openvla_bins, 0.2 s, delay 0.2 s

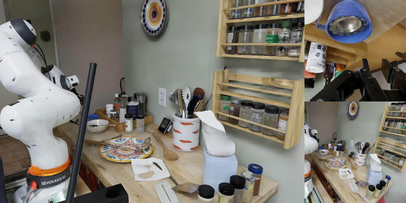R -464 9 1426, 23 52 82, -93 -12 33, 28. Camera 542, 0 -96 -26

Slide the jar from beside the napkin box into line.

128 128 129 128 128 127 81
